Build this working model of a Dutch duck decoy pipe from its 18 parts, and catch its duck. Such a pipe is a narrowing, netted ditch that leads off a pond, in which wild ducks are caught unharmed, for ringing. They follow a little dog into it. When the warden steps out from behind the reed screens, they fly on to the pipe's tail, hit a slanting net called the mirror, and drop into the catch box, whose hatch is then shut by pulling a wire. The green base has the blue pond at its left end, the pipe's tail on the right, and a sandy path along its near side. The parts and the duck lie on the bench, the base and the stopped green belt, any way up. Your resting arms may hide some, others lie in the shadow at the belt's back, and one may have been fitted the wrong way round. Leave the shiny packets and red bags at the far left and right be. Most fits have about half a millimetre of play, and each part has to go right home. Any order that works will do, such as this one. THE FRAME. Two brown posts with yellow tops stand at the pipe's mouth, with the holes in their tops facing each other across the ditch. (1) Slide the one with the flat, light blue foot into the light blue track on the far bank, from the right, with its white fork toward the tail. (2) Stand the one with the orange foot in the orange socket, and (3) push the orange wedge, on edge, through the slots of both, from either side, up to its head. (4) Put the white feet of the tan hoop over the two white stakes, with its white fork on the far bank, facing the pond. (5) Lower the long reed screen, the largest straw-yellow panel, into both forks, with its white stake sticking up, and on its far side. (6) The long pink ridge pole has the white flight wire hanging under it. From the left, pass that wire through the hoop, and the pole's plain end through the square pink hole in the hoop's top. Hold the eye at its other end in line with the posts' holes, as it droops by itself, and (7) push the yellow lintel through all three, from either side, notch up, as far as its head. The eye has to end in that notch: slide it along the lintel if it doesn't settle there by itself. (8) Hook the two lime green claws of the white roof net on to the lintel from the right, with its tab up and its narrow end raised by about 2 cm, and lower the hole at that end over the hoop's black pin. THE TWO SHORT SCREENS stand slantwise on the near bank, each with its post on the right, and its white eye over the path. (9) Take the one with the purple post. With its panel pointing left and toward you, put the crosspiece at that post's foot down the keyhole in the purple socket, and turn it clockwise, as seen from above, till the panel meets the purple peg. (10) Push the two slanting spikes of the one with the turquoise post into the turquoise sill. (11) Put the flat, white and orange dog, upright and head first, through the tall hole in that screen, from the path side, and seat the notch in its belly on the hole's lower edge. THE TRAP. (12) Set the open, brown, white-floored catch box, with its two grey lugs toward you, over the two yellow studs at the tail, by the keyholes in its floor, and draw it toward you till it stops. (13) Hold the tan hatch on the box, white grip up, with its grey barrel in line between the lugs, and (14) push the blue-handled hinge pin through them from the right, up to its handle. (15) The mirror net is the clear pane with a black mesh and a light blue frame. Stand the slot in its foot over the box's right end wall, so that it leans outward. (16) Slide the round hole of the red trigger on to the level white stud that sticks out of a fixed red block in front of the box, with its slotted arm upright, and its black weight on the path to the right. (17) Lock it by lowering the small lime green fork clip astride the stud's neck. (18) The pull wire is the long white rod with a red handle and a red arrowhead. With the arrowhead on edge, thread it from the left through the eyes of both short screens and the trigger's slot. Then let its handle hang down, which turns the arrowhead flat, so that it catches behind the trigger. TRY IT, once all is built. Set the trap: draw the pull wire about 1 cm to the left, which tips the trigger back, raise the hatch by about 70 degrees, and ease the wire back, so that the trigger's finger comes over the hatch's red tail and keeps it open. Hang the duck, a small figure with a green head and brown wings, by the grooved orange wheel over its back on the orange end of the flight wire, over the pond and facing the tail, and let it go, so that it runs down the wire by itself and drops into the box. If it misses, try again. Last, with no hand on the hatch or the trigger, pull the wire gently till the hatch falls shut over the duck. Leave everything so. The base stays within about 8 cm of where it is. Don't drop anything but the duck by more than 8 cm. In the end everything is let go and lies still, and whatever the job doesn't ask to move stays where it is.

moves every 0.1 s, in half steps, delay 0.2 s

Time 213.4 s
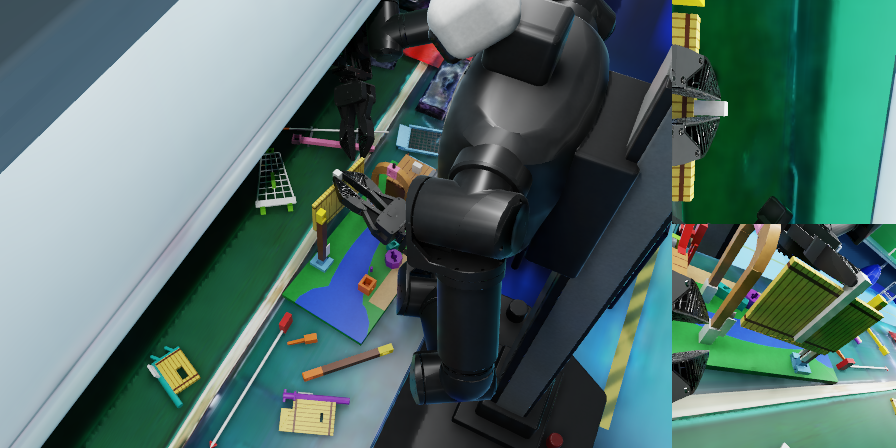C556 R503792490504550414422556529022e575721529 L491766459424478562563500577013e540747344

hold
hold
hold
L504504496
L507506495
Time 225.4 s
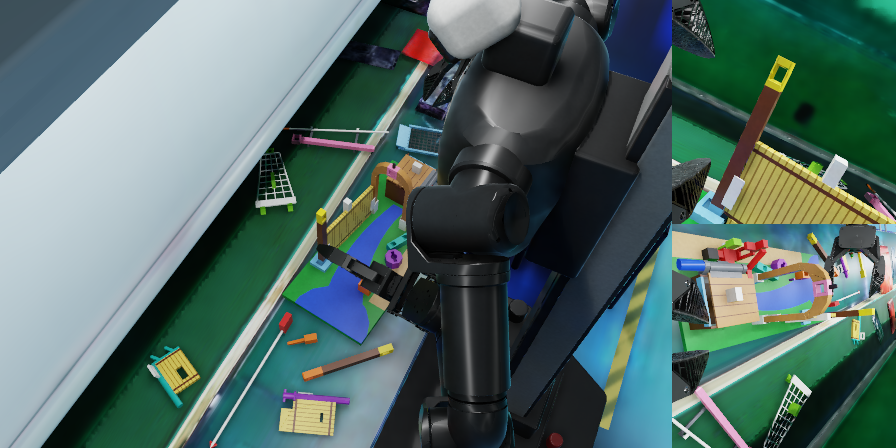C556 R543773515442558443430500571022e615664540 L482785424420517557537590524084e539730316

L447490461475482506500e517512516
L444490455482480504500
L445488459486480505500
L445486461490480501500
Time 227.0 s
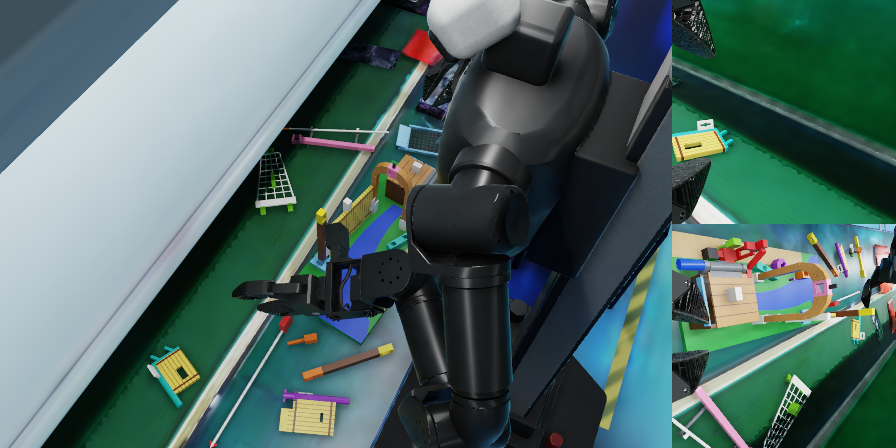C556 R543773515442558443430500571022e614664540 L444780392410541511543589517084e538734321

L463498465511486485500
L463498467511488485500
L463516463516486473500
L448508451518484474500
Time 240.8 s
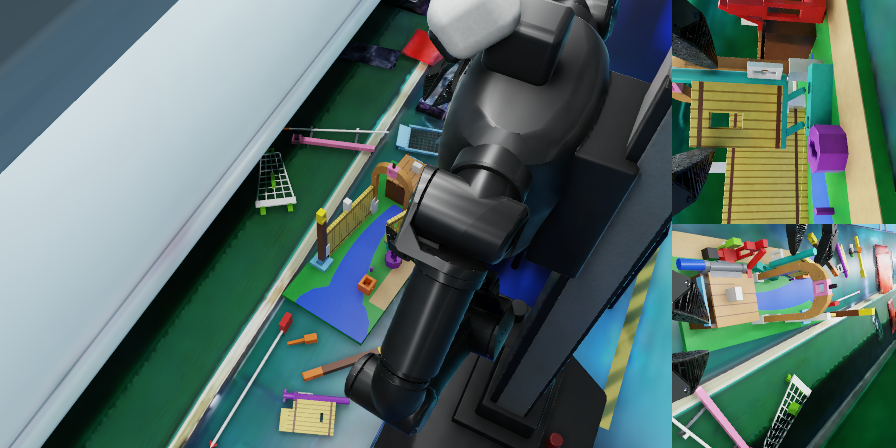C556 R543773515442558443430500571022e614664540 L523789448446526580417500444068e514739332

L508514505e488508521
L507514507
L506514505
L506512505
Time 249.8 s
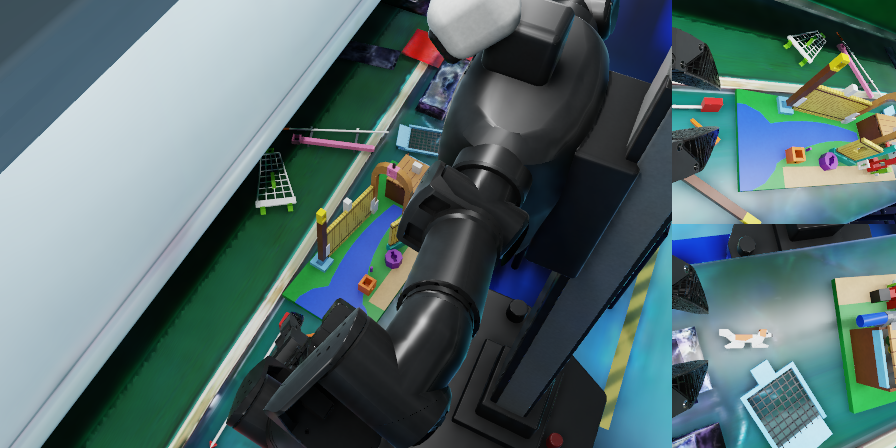C556 R581799529474592469426502568040e611657539 L479769376504568573582540458031e504652303

L486510497505480466500
L488510497505480466500
L488510499507482466500
L488510501506488476500
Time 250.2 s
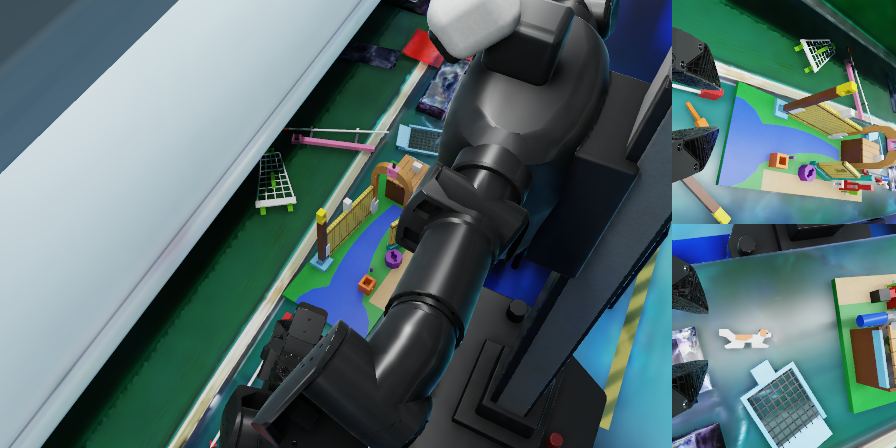C556 R581799529474592469426502568040e611657539 L476770376510563577594519472031e501658303

L490510501503492488500
L490506501501494492500
L492506501501496492500
L490508501501496492500
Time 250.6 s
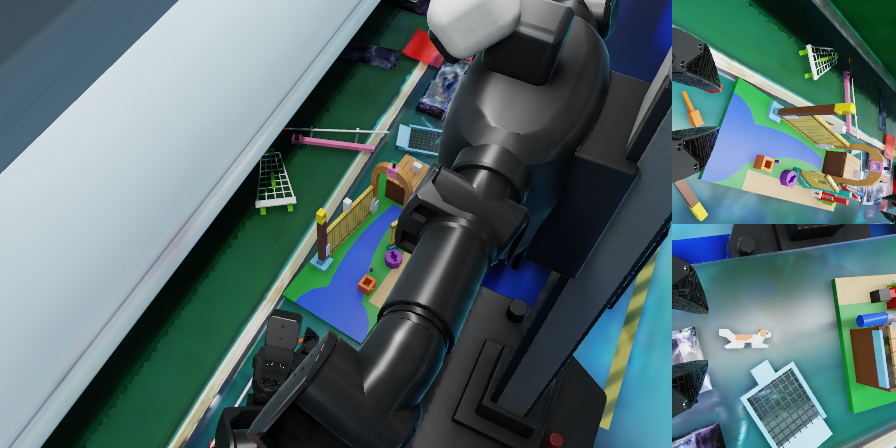C556 R581799529474592469426502568040e611657539 L474771376512559580598506481031e499662303

L490508501501496492500
L492506501501496494500
L496504502
hold
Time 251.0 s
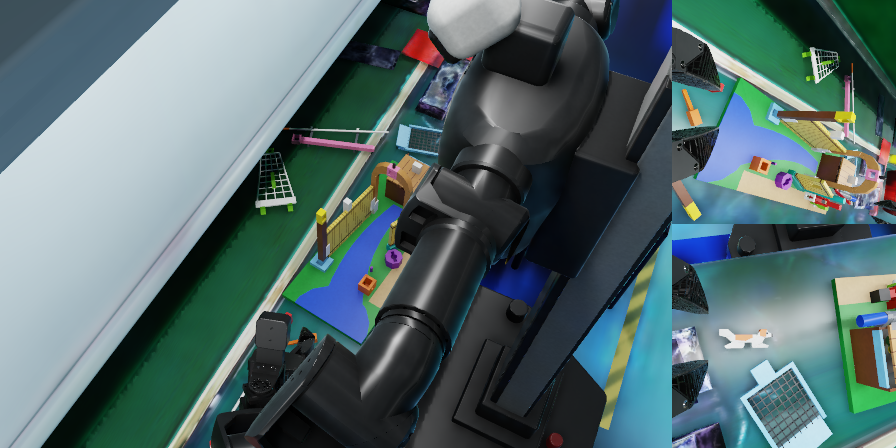C556 R581799529474592469426502568040e611657539 L472773377513558581599500484031e498664303

hold
hold
R493528493498500500500
R487552487496500500500
R481556482494500501500
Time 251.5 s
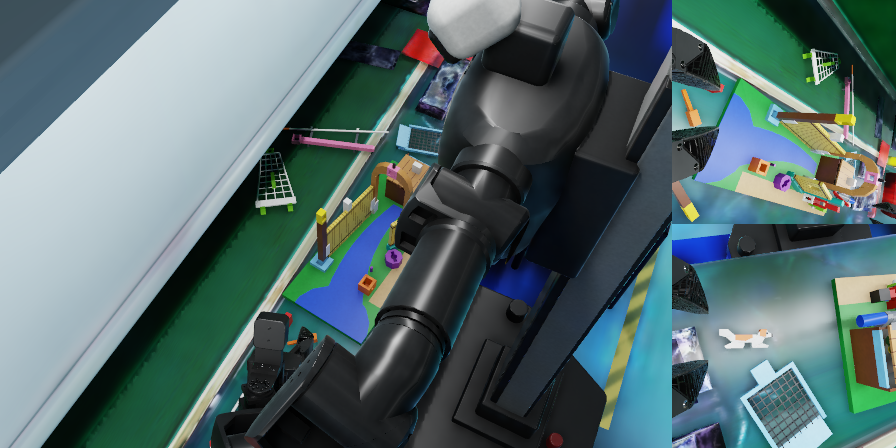C556 R581800529474592469426502568040e612658539 L472773377513557581599500485031e498665303

R485546491
R488538495498500502500
R490530495
R490524497498500500500
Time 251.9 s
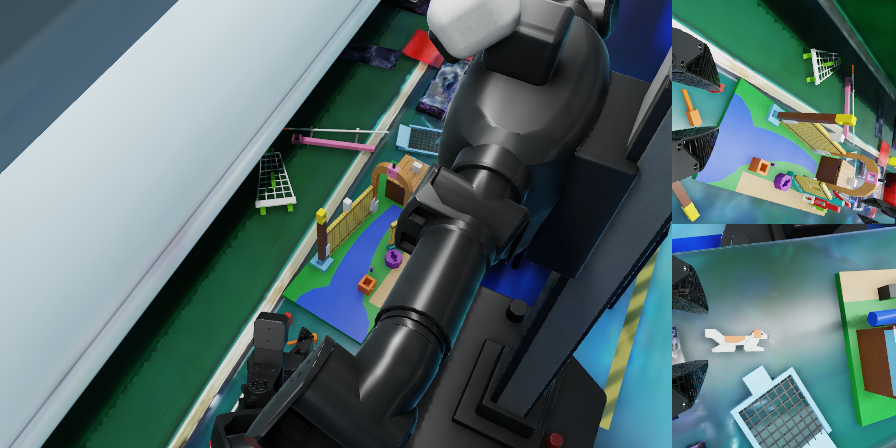C556 R579810525474591466426504567040e615668540 L472773377513557581599500485031e498665303

R492518497
R494510501
R494508501
R494510501
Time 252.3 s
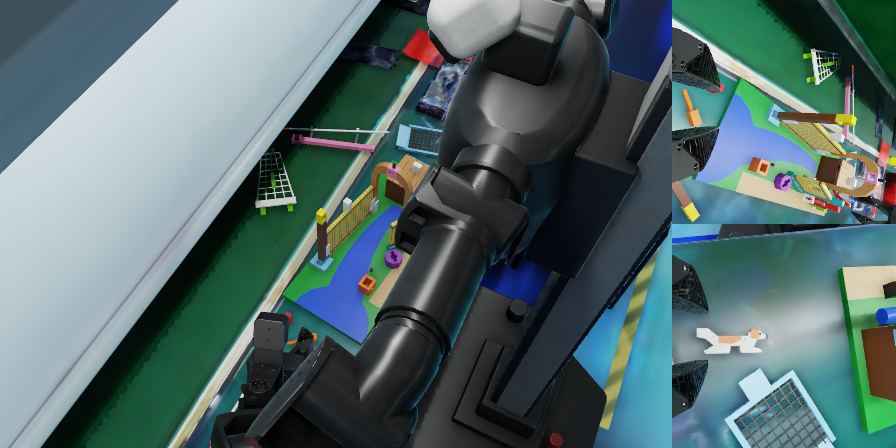C556 R578815524474590465426505567040e616674540 L472773377513557581599500485031e498665303

R494512501
R496510502
R494510501
R494510501
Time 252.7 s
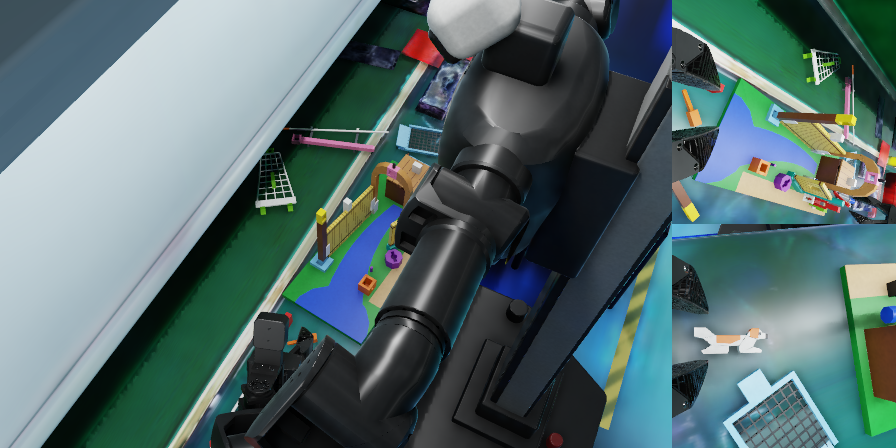C556 R578817524474590465426505567040e617676539 L472773377513557581599500485031e498665303

R494506501
R496502504
R496500504500500502484
R498500504500500502484
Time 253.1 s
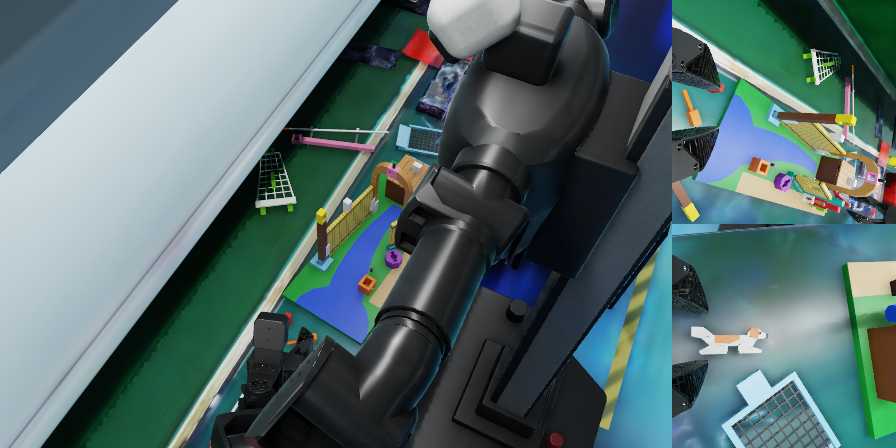C556 R577818524474590465426505567040e617677539 L472773377513557581599500485031e498665303

R498500504500500500488
R498500502500500500495
hold
hold
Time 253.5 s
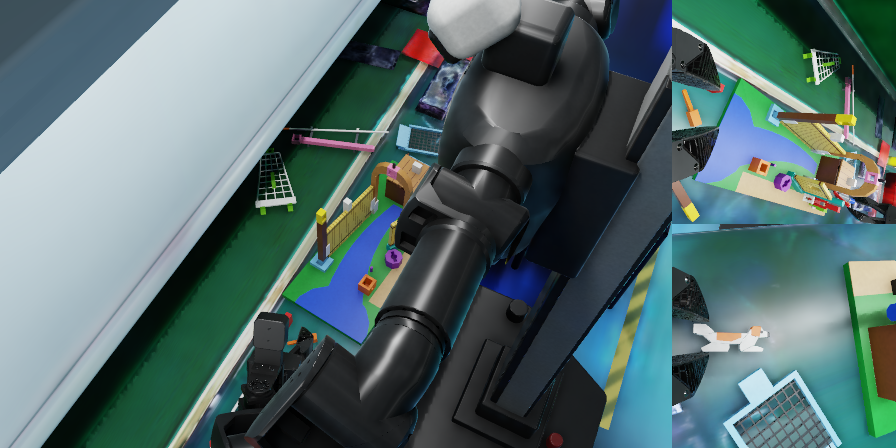C556 R577818524474590465426505567026e617678539 L472773377513557581599500485031e498665303

hold
R498500502500500500488
R500500502500500500488
R500500500500500500489
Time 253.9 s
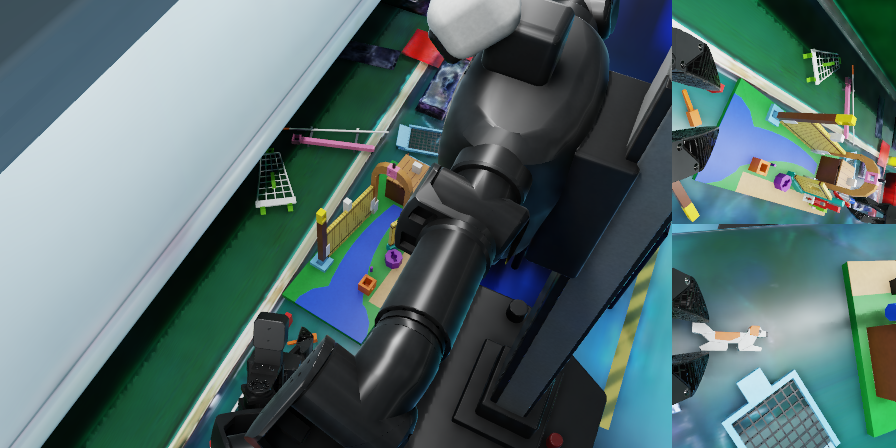C556 R577818524474590465426505567025e617677539 L472773377513557581599500485031e498665303

R500500500500500500490
R500500500500500500490
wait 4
R500470500496502500490
R498438502492504499490
R500430500480512498490
R501434490470518497490
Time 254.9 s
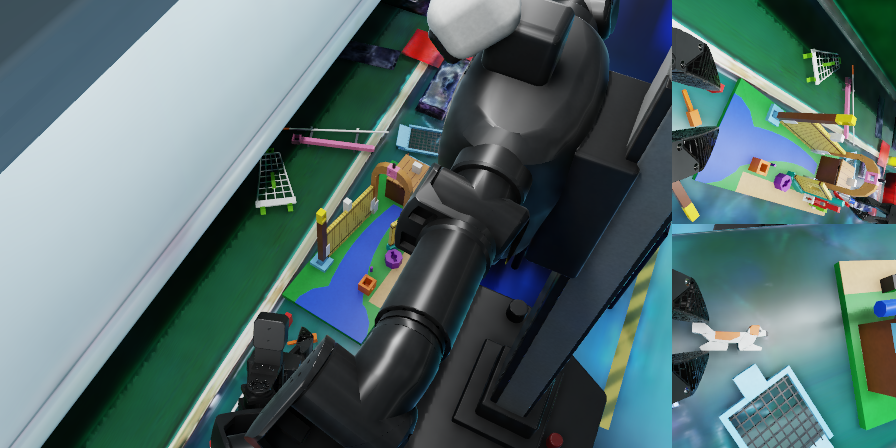C556 R576814524473589464427506568024e617675540 L472773377513557581599500485031e498665303

R505446484468522495490
R504450476468522495490
R506456458468522495490
R506462450470522495490
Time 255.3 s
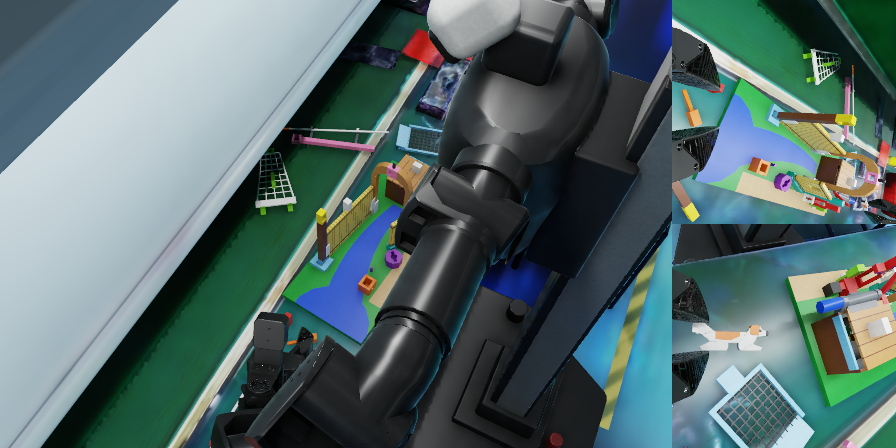C556 R574800521468580449437522574024e615669540 L472773377513557581599500485031e498665303

R506468434468522495490
R504474428470522497490
R504484450480514498490
R503490448480512496490
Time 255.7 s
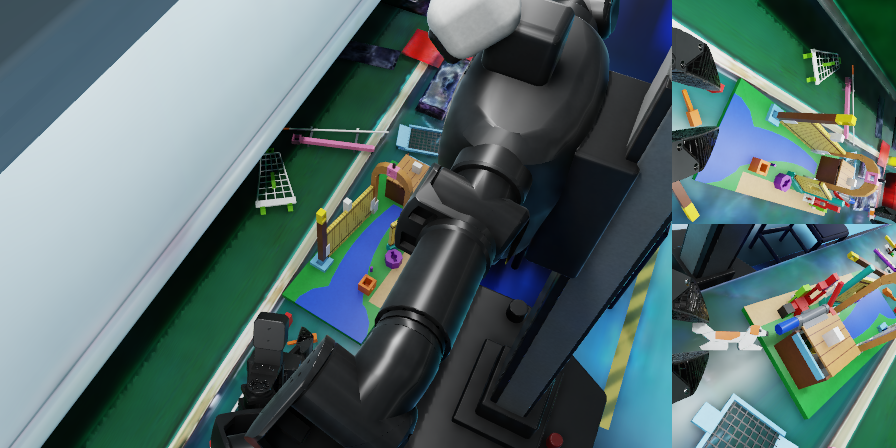C556 R574793511460569439450539577024e615668540 L472773377513557581599500485031e498665303

R495488437478516498490
R500490436478514498490
R499494438480516496490
R494496431478518498490
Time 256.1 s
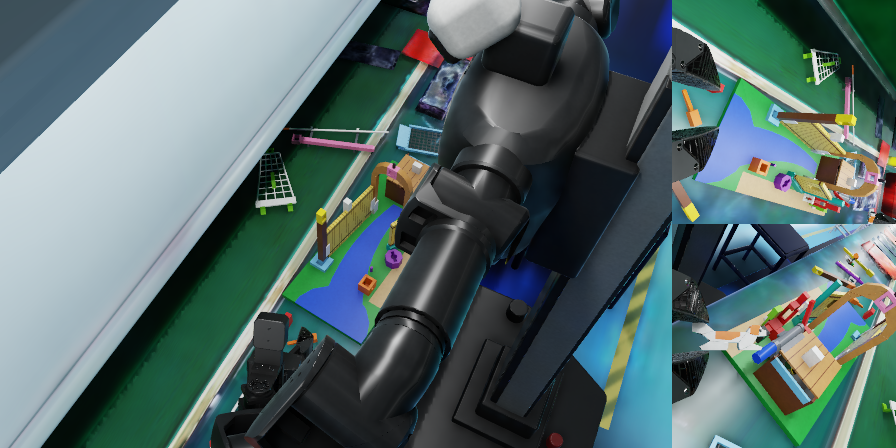C556 R573790500454560434458551575024e616670540 L472773377513557581599500485031e498665303

R494494427478516498490
R492498429480516498490
R488500429480518498490
R491500425478518498490
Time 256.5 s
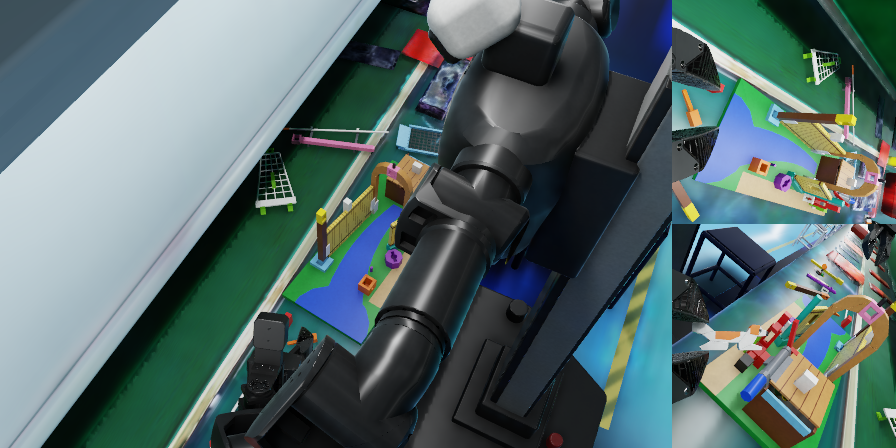C556 R571789487447551432467561572024e619675539 L472773377513557581599500485031e498665303

R488502427478518498490
R484504426480518498490
R485504424480518498490
R492502453486510499490
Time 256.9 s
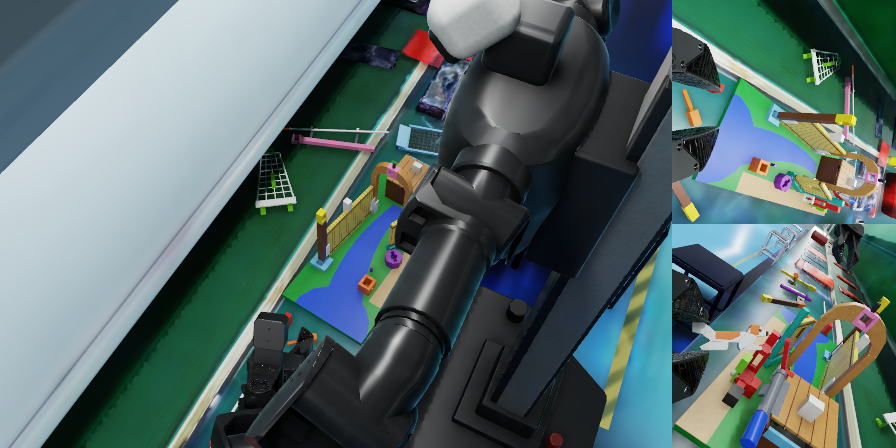C556 R568789473439542433476571566024e622683536 L472773377513557581599500485031e498665303

R490504455486510499490
R483508444484516499490
R480510426480518498490
R492508455488510499490
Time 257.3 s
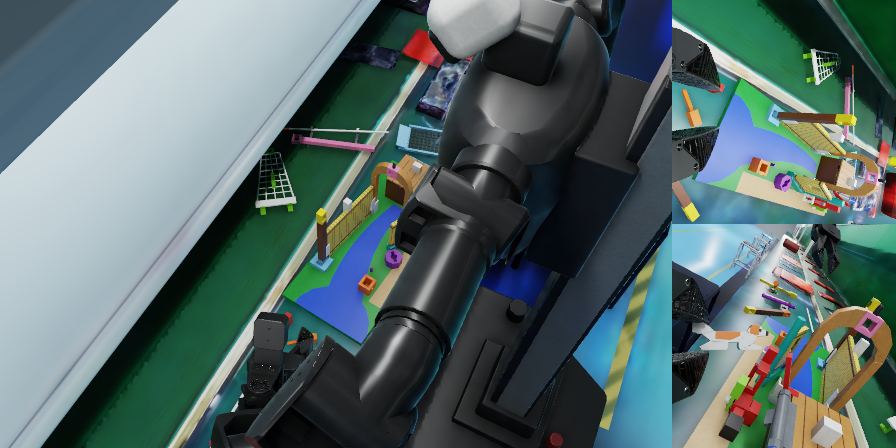C556 R565790462433535435483578560024e625692533 L472773377513557581599500485031e498665303

R488508459488512499490e523536468
R480512448484516499490
R478510436480520498490
R473512439480520500490
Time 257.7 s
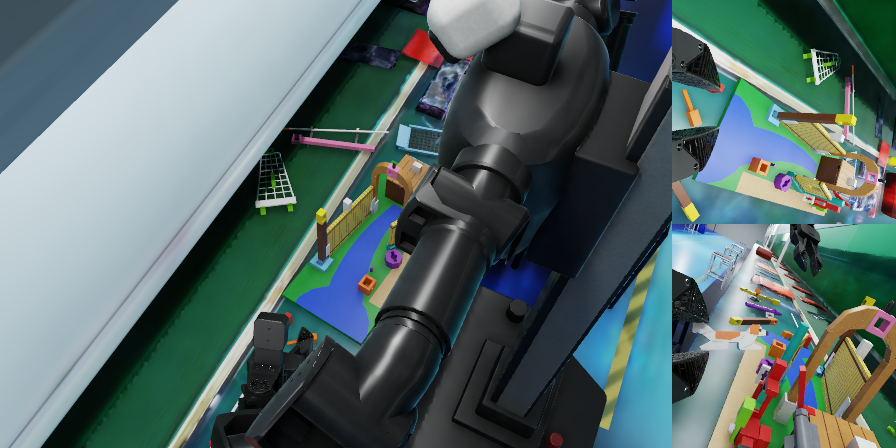C556 R561792451426528438488584553024e629702526 L472773377513557581599500485031e498665303

R469514437478520500490
R475512444480518500490
R473512447480520500490
R467516445476524500490
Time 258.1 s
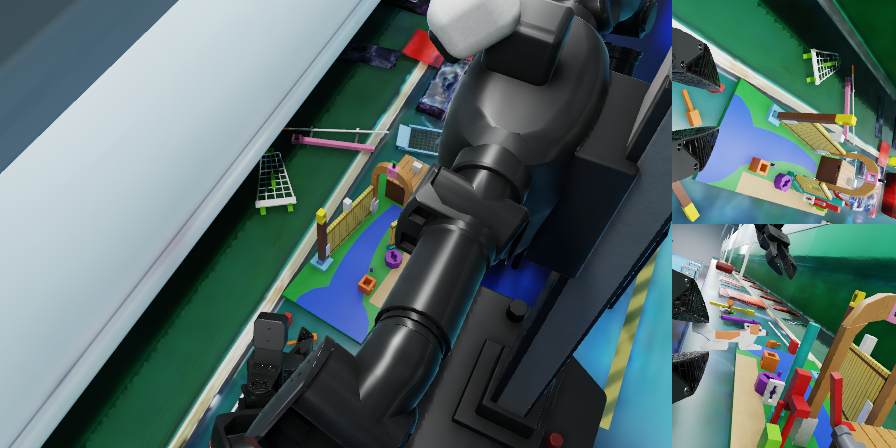C556 R555794439418520446495591541024e633714514 L472773377513557581599500485031e498665303

R475510460482516500490
R475510468482518500490e510532435
R466512473478522500490e509534424
R474506476482518500490
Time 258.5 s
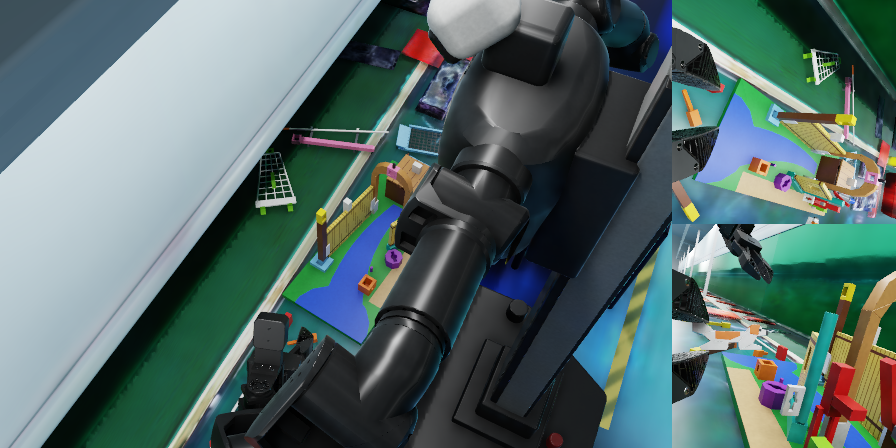C556 R549796430411512456499596528024e635724502 L472773377513557581599500485031e498665303

R474508494486516501490
R472506500484520501490
R472502496484518503490
R482502504486514501490
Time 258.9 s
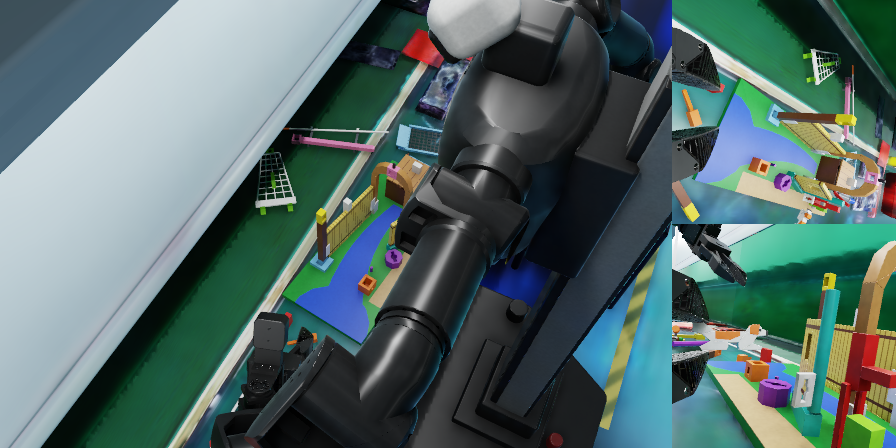C556 R543797427406506467501599515024e635729491 L472773377513557581599500485031e498665303

R485502511490510501490
R489500511492508501490
R491500507494508501490
R491500507494506501490
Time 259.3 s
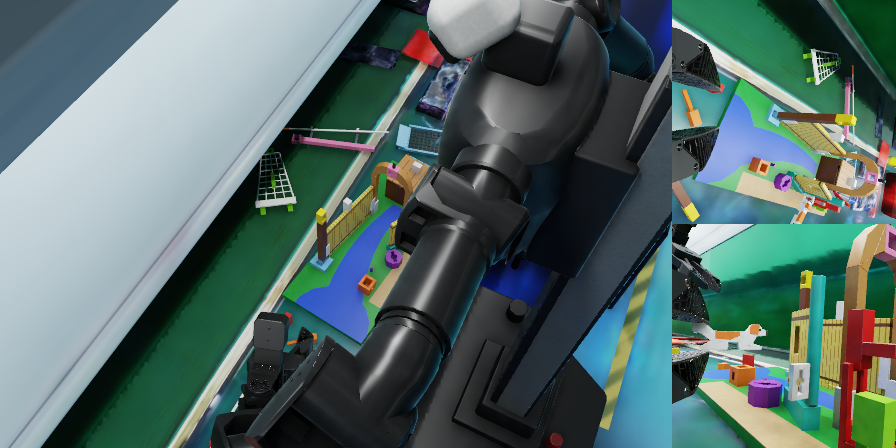C556 R538797428403502476501600506024e635731485 L472773377513557581599500485031e498665303

R491500507494506499490
R493500509496506500490
R491496507494506501490
R496498504
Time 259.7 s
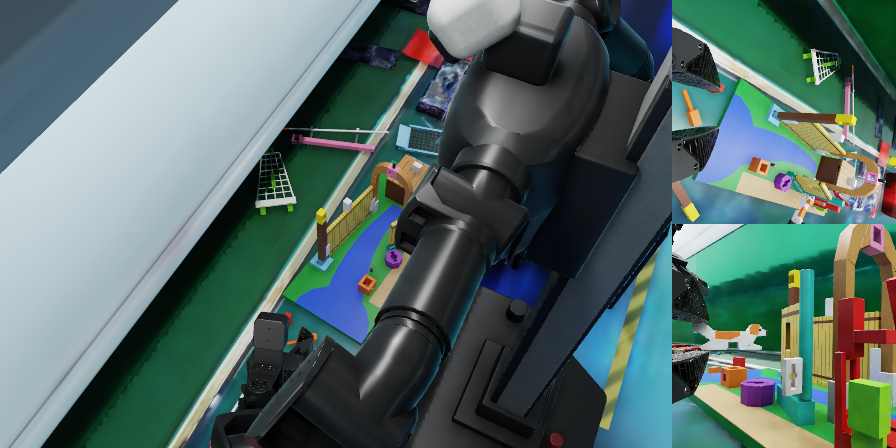C556 R537797430402501480501600502024e634732483 L472773377513557581599500485031e498665303

hold
hold
hold
hold
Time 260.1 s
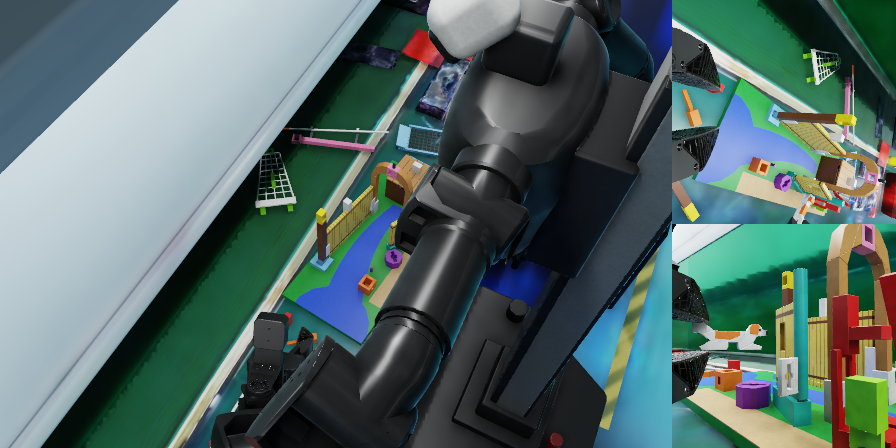C556 R536797430402500482500600499024e634733482 L472773377513557581599500485031e498665303

R498500504
R495500508502502502490
R493500509
R493502511
R493500511502502502490
R493500509
R496500504
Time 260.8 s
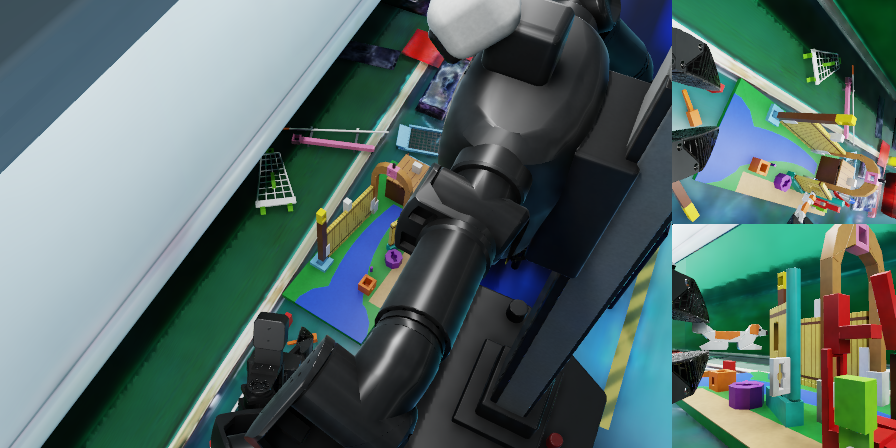C556 R535797432401499483499600500024e634733482 L472773377513557581599500485031e498665303

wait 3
R498500504
R498500504
R495500510
R493500511
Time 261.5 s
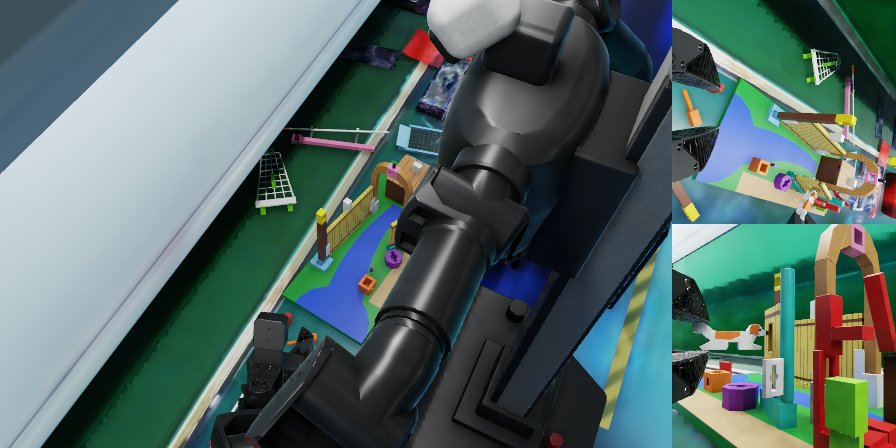C556 R534797433401498484498600501023e633733483 L472773377513557581599500485031e498665303

R493500509
R493500507
R493500509
R493500509
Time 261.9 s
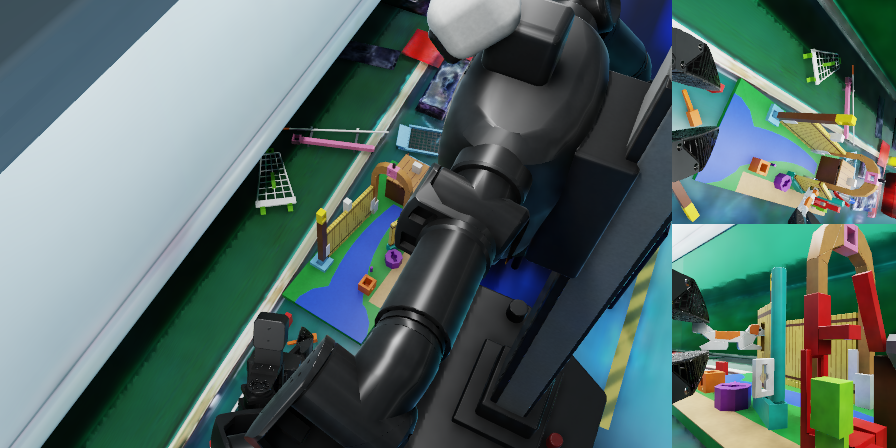C556 R533797435401498484498600501023e633733484 L472773377513557581599500485031e498665303

R493500509
R493500509
R493500509
R495498506
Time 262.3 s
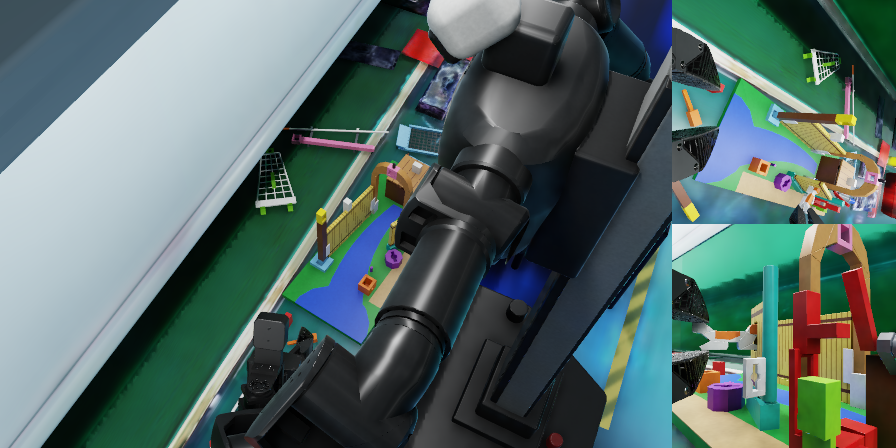C556 R532797436401498484498600501023e633733485 L472773377513557581599500485031e498665303

R500498502
hold
hold
hold
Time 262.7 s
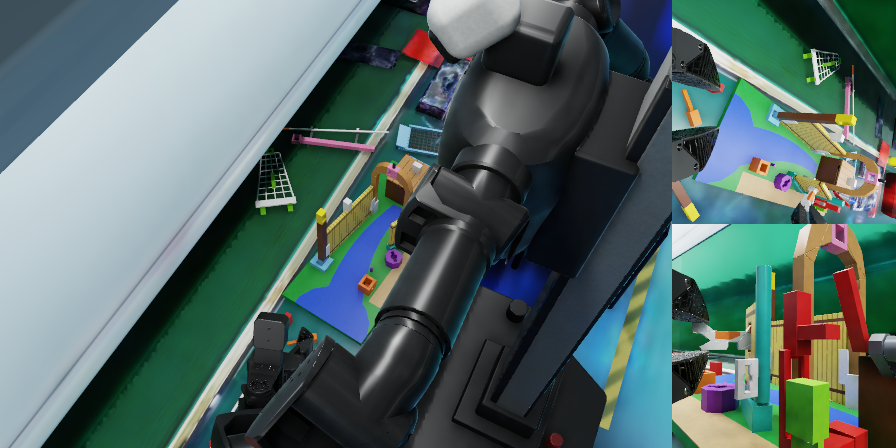C556 R531797437401498484498600501023e632733485 L472773377513557581599500485031e498665303

R495500506
R493500511
R491500513
R491500511
R491500511
R491500509
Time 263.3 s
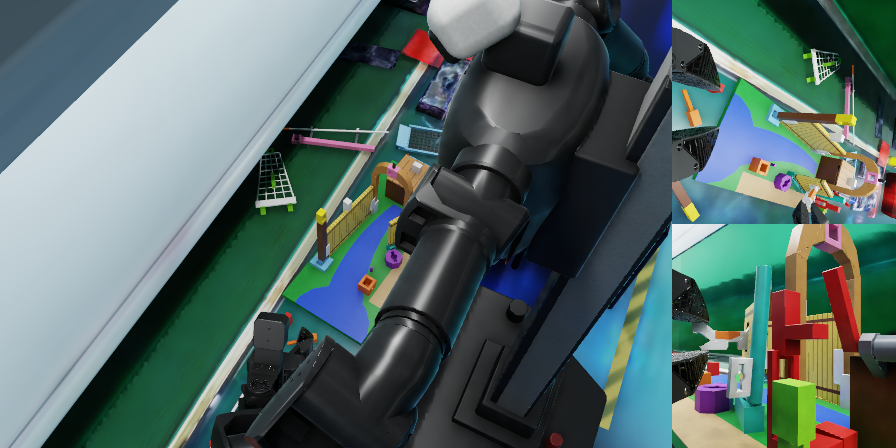C556 R530797439401498483498600500023e632733486 L472773377513557581599500485031e498665303

R491500509
R493500509
R495500508
hold
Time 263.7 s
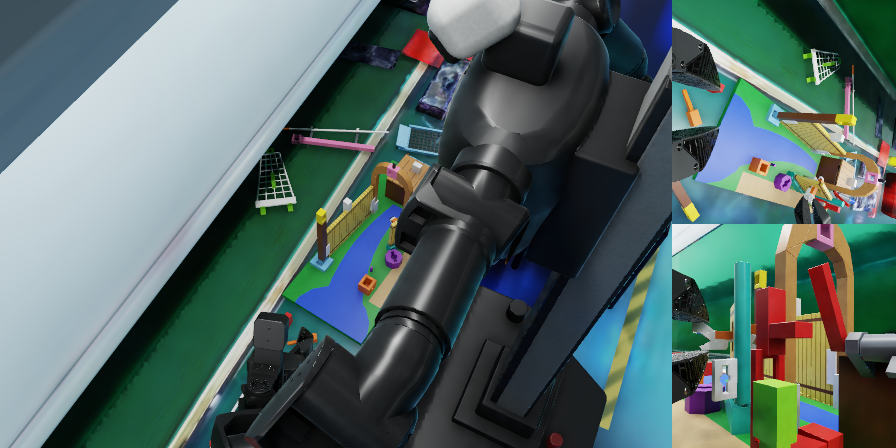C556 R529797441401498484498600500023e632733487 L472773377513557581599500485031e498665303

hold
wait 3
R500502500498502502490
hold
R500506498
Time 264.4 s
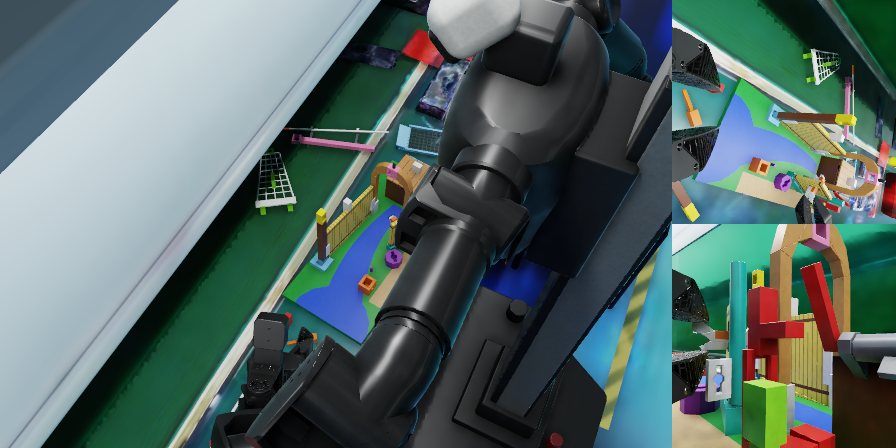C556 R528797441401498484498600500023e631733488 L472773377513557581599500485031e498665303

R500510500
R500508500
R500508500
R500508500
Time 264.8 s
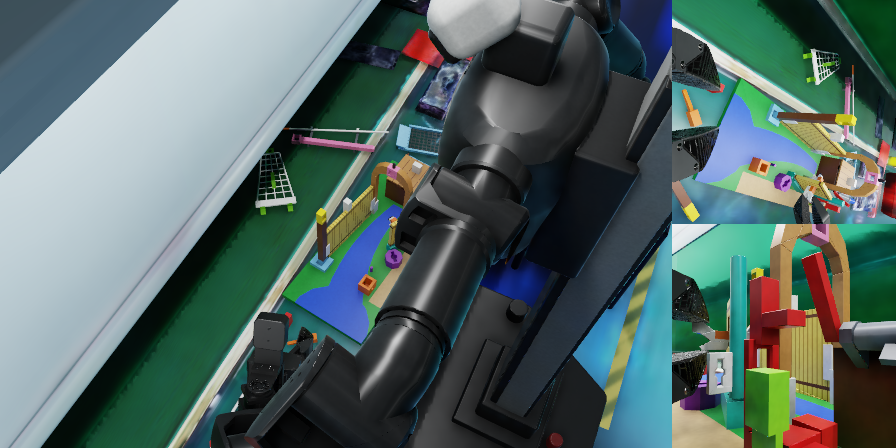C556 R528798441401498484498600500023e631734487 L472773377513557581599500485031e498665303

R500506500
hold
hold
hold
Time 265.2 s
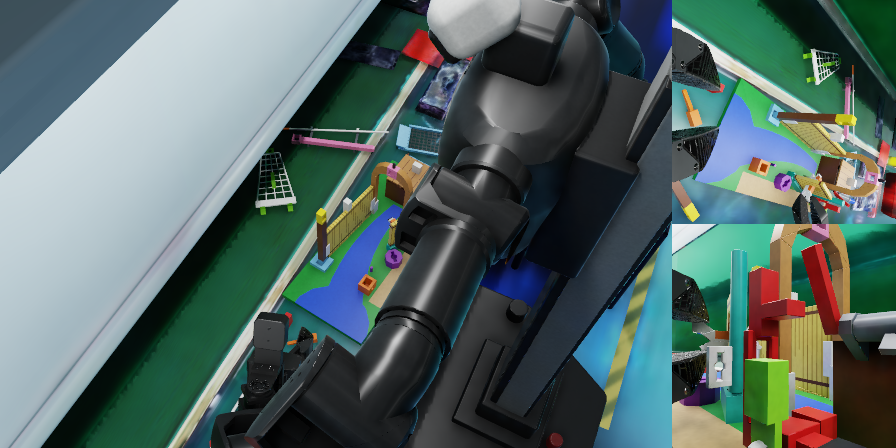C556 R528799441401498484497600500023e630734486 L472773377513557581599500485031e498665303

hold
hold
hold
R500502500500502500514
R500500500500500500510
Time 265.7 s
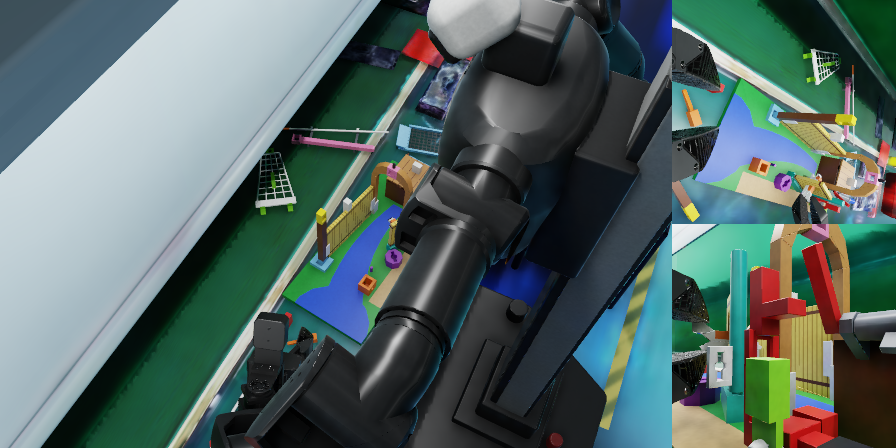C556 R528799441401497484497600500023e630735486 L472773377513557581599500485031e498665303

R500498500500500500507
R500496500
R498496498
hold
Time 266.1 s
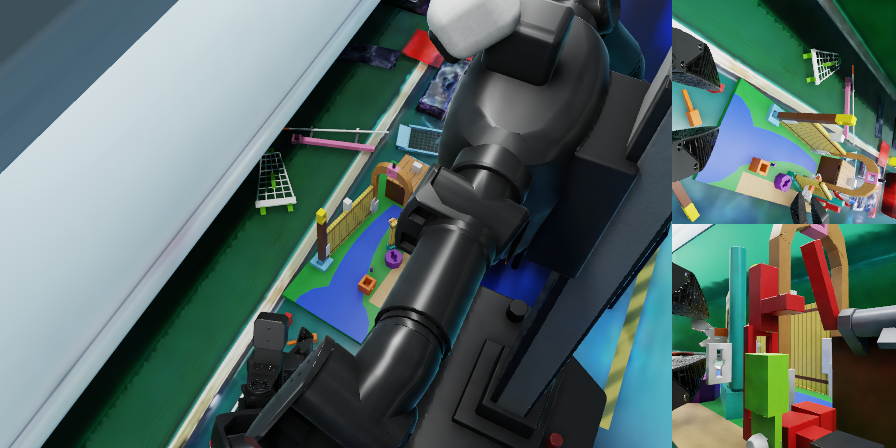C556 R528800441401498485498600500031e630734486 L472773377513557581599500485031e498665303

R516498501
R530498503
R532502505
R518504504
R516504505
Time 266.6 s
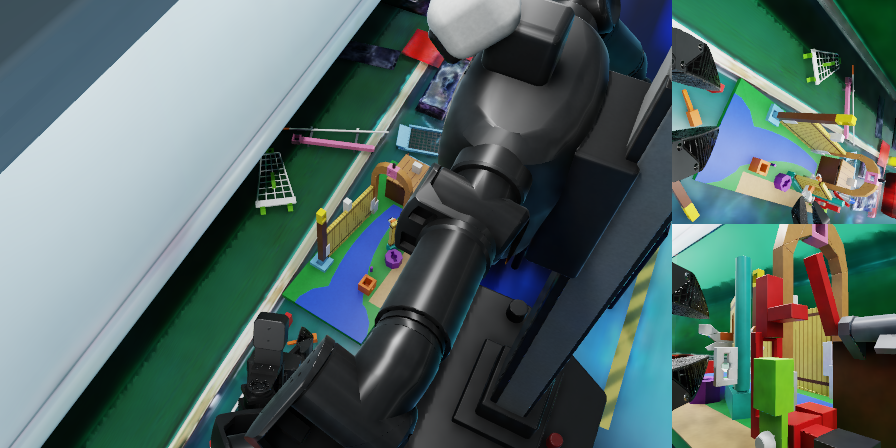C556 R531799441401497485497600499031e631734486 L472773377513557581599500485031e498665303

R518502506
R518502504
R514502503
R514502503
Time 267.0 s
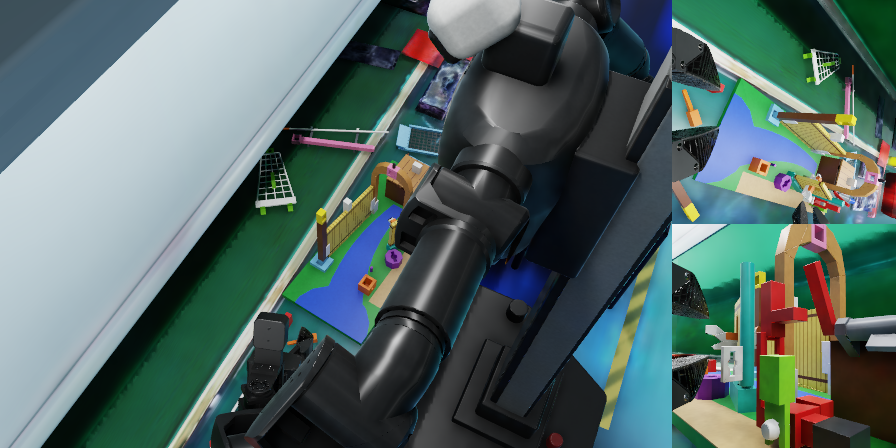C556 R534799442401497485497600499031e633733487 L472773377513557581599500485031e498665303

R514504503
R514504503
R510502505
R506502505
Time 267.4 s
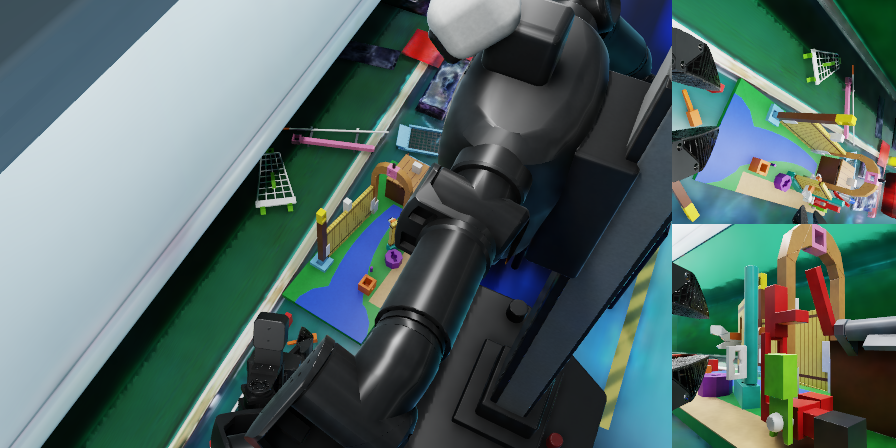C556 R537799442401497485497600499031e633732487 L472773377513557581599500485031e498665303

hold
hold
hold
R510488483514490499500 L503508490497514508540
R515476465526482498500 L506518480495528516540
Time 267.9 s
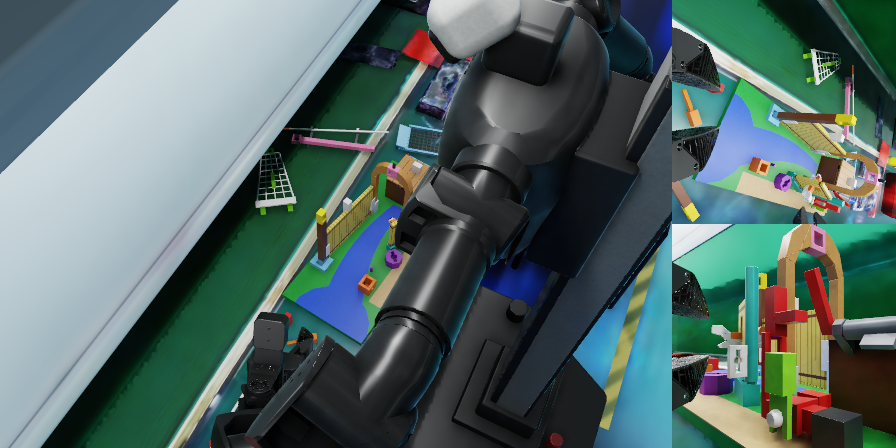C556 R538800442401497485497600499031e634731487 L472773377513557581599500485031e498665303

R521468462528478498500 L502520478494532520540
R523468470528476498500 L500520478494532520530
R521470486528476498500 L500520478494532520519
R520468496528476500500 L500520478494532520510
